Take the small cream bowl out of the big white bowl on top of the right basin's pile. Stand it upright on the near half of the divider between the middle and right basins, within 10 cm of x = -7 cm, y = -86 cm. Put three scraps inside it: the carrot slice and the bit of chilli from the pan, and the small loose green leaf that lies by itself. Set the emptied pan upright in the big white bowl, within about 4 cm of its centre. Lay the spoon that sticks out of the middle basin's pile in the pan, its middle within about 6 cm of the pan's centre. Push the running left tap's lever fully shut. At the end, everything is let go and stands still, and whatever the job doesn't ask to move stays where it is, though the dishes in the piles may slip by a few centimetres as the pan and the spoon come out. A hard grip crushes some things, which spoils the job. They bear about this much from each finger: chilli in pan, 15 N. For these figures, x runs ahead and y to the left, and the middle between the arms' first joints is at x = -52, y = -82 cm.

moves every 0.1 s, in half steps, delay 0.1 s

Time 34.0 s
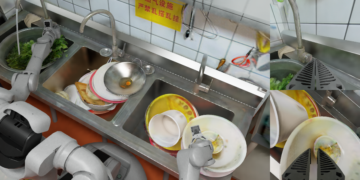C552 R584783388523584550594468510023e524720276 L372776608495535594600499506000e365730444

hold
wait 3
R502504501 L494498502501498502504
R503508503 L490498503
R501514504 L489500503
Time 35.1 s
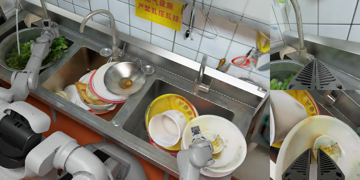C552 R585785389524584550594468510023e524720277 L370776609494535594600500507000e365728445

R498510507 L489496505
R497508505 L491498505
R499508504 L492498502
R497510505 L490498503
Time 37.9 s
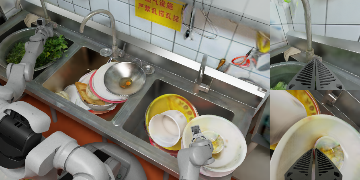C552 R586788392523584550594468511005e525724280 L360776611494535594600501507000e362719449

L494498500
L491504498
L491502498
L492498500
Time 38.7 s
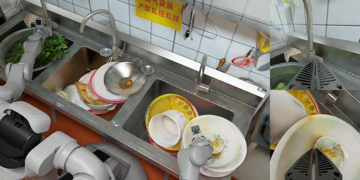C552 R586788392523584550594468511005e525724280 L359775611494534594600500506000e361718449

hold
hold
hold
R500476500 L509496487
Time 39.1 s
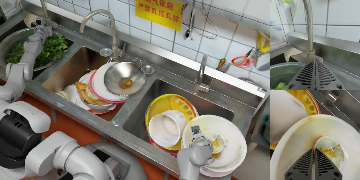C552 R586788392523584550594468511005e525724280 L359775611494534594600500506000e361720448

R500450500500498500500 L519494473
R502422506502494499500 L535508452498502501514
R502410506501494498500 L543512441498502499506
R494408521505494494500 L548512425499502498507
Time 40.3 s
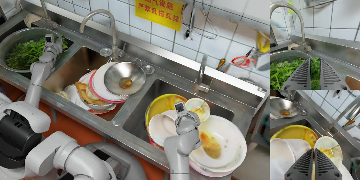C552 R564756418517568572589458519005e528725285 L383771568491531595600500509034e364759408

R391480575511476495500 L547552408
R385488570507476496500 L536556433502498499500
R385488568505476496500e526498544 L527560452
R387490562503476497500e528496550 L516558476
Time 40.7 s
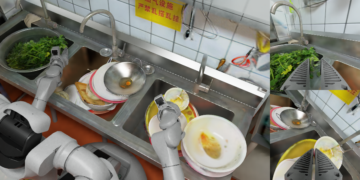C552 R541757431506565576585456531005e530726290 L391780552490529595599500510037e366763394

R394488557503476495500 L508552493
R397498540500474492500 L502530499
R399504524495472491500 L504512499
R397520504490468488500e525490555 L504502499
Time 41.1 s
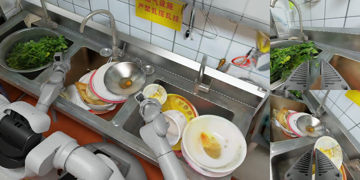C552 R519761439494567574578457545005e535724299 L393788550490530595599500511037e367764391

R402522494487466485500e522500564 L504502499
R401528490486468488500 L504502499
R408524494488468487500 L504502499
R430524503493474490500 L502502501
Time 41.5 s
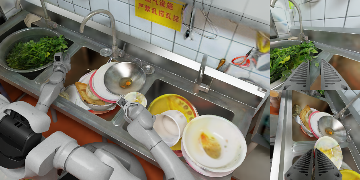C552 R493775433481579559560462570005e539725311 L393788550490530595599500511037e367764391

R446524508497480490500
R469528509500490494500
R484522509501494498500
R497512509
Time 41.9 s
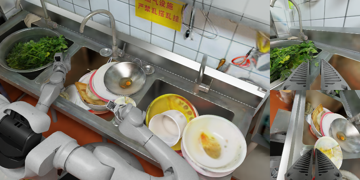C552 R483782432478582552550463579004e539727320 L393788550490530595599500510037e367764391

R499498511
R499492511
R501492510
R501492510
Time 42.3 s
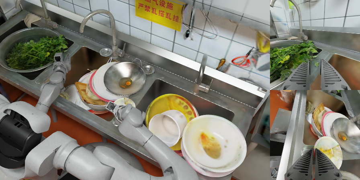C552 R483785432478583552549464579004e539727320 L393788550490530595599500510037e367764391

R502494508
R502496506
R501496504
hold
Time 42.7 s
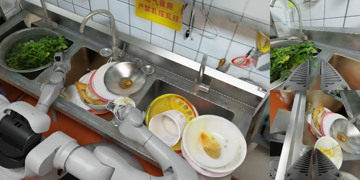C552 R483784433478582552549463579004e539727320 L393788550490530595599500510037e367764391

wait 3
R500504500
R500508500
R499512498
R498516494
R498518494
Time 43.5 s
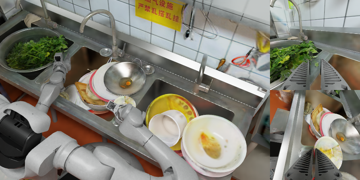C552 R483784434478582553549462578004e539728319 L393788550490530595599500510037e367764391

R498518494
R498518492
R498518492
R498518492
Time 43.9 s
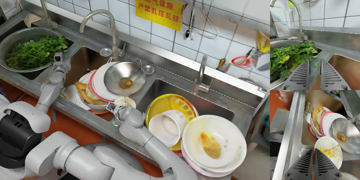C552 R483786434478582554549462578004e539728318 L393788550490530595599500510037e367764391

R496514495
R496514495
R496512495
R496512495
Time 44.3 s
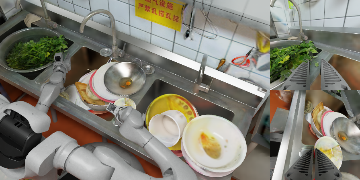C552 R483788434478582553549462578004e538728318 L393788550490530595599500510037e367764391

R496514495
R496514495
R496512495
R496512495
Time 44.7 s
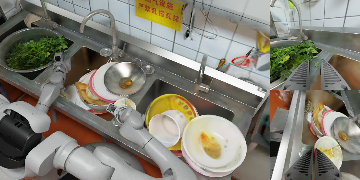C552 R483789434478582553549462578004e538729317 L393788550490530595599500510037e367764391

R496514493
R496514493
R498514492
R500500500500500500500
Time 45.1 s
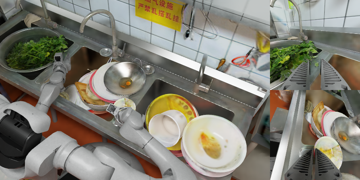C552 R483789434478581554549461578004e538729317 L393788550490530595599500510037e367764391

hold
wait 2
R499502498500500500527
R499502498500500500527
R499502498500500500517
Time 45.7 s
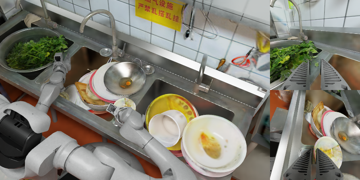C552 R483789434478581554549461578021e538729317 L393788550490530595599500510037e367764391

hold
hold
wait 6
L501504502
L502506506
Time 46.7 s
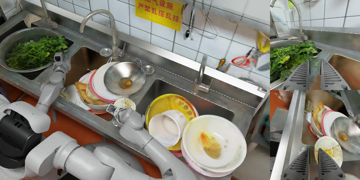C552 R483790434478581554549461578030e538729317 L393788550490530595599500510037e367764391

L500506508
L500506508
L500506508
L502508508
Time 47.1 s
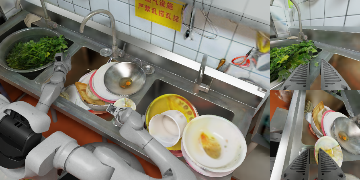C552 R483790434478581554549461578030e538729317 L393790552490530595599500510037e367764392

L500506508
L500506508
L500506508
L502508508
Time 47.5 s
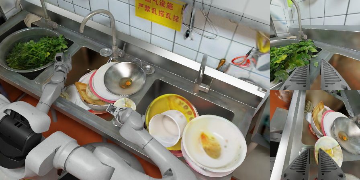C552 R483790434478581554549461578030e538729317 L393791553490530595599500510037e368764393

L500506506
L499502504
L499502504
L501504504
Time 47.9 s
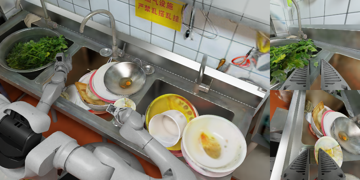C552 R483790434478581554549461578030e538729317 L393792554490530595599500510037e368763394

L500504506
L500504506
L500504506
L499504504
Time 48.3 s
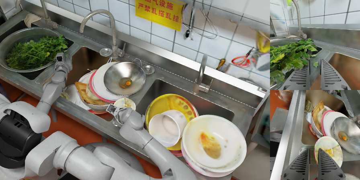C552 R483790434478581554549461578030e538729317 L394793555490530595599500510037e368763395

L499504504
L500504506
L500500500
L500500500
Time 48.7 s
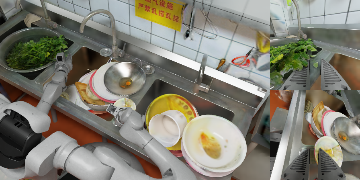C552 R483790434478581554549461578030e538729317 L393793556490529595599500511037e368763396

hold
L499504498
L499504498
L503504495
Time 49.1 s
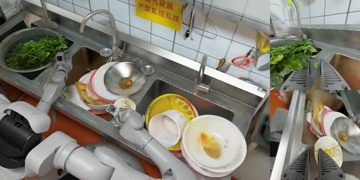C552 R483790434478581554549461578030e538729317 L393793556490529595599500511037e368763396

L503506491
L504510486
L503510489
L502510491
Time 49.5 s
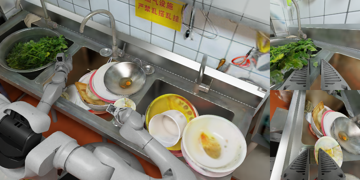C552 R483790434478581554549461578030e538729317 L394793555490529595599500510037e368763395

L502508493
L503508495
L501508496
L501508496500500500495
L501506496500500500495
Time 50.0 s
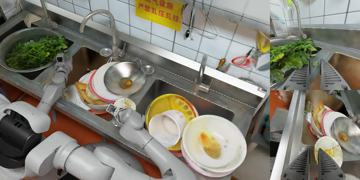C552 R483790434478581554549461578030e538729317 L394793555490529595599500510036e368763395

L503506497498500501495
L505506496498500501495
L505506496498500499495
L506506498498502499495
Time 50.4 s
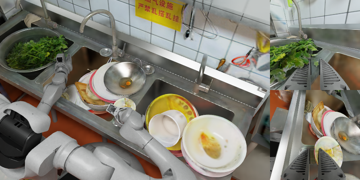C552 R483790434478581554549461578030e538729317 L393794555489529595599501511029e368763395

L506506498499502498495
L506506498499502498495
L506506498499500498495
L506506498498500499495
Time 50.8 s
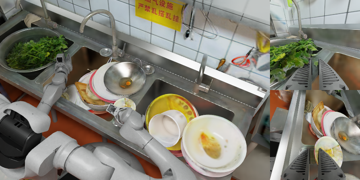C552 R483790434478581554549461578030e538729317 L393794555489529595599501511022e368763394

L504506499498500499495
L504506499498502499495
L504506499500502500495
L502506499500500500495
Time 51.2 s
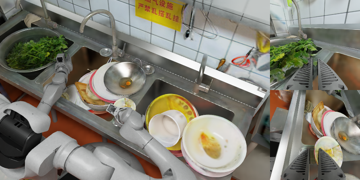C552 R483790434478581554549461578030e538729317 L394794555490529595599500511015e369763394

L502506499499500498495
L502506499498500499495
L502506499498500499495
L501506498498500499507
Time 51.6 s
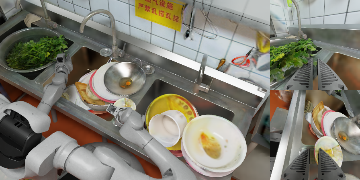C552 R483790434478581554549461578030e538729317 L394794555490529595599500511013e368763394

L501504498
hold
hold
L500500500
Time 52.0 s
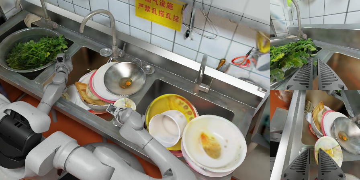C552 R483790434478581554549461578030e538729317 L394794555490529595599500511013e369763395

hold
hold
hold
hold
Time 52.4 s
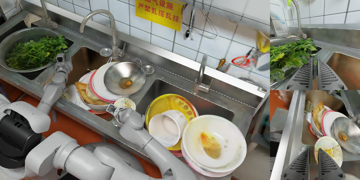C552 R483790434478581554549461578030e538729317 L394794555490530595599500511013e369763395

hold
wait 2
R503484495 L503476495
R503470491 L507454489501502502500
R508460485500506506500 L523434480501510502500
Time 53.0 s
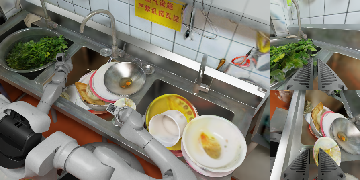C552 R484787434478581555548460578030e538728316 L394791554490530595599500510012e368763394

R514456483499510511500 L536432472496518501500
R519462482499516517500 L554438463492530502500
R521464485501522523500 L566446457490538503500
R523472487503526530500 L573454453489542503500
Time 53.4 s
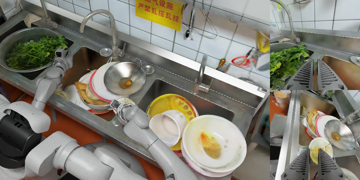C552 R487776433476577559558463572030e539725311 L404780548505535594600501494012e363763393

R524480484502530535500 L580458453489546503500
R535490485498530536500e461532439 L581462444489546505500
R545494490498528534500e451556454 L581466438491546505500
R563494500500528535512 L584472424493546504500
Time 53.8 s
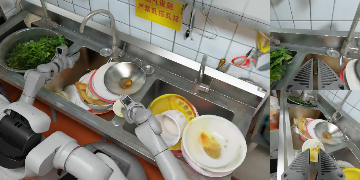C552 R496766434473568568578474557030e535725300 L421774536533543584593500463012e352759397

R580488509500528534512 L579478415495546506500
R591482518501524531517 L580486400497544505500
R600476526504522528512 L579490395499544504500
R589476525505520524512 L583494389499544504500
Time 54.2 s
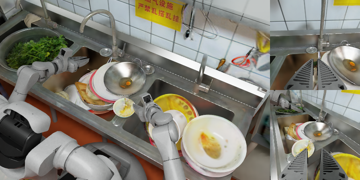C552 R513763437473562574591491541048e530732297 L438770518557548567576500436012e342753400

R575478521504516520507 L583492389501544504500
R540482513501508510500 L585490388501544502500e456460522
R512488507 L584492391501544502500e466458531
R496498501 L582496391501538504500
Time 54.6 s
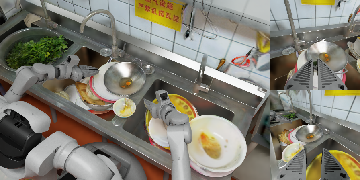C552 R525759440474558578595499532056e530733299 L455770495573550546553500415012e334747403

R496502499 L584496391499534504500
R495502497 L584498391499530504500
R497502497 L581500394501528504500e519492540
R498502499 L579502396501524504500e524494539
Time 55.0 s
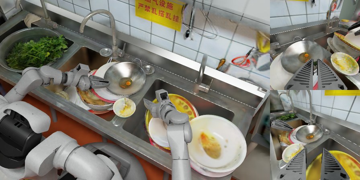C552 R525759440474558577595499532056e530733299 L472772472580553527532500405012e335744409

L577506401501522504500
L567516419503518503500
L558524436502514501500
L540538467502508501500
